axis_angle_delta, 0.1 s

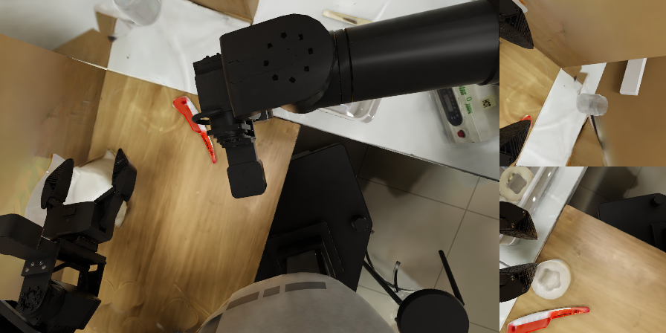R 333 -46 90, -5 1 -100, 16 99 0, 32. L 367 221 197, 79 -13 -60, -17 -99 -1, 92. Camera 281 -103 700, -6 15 -99, -35 -93 -12

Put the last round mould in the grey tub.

right position: -0.1 0.5 -0.3; rotation: -0.08 -0.48 0.88 1.0; gripper: 3.1
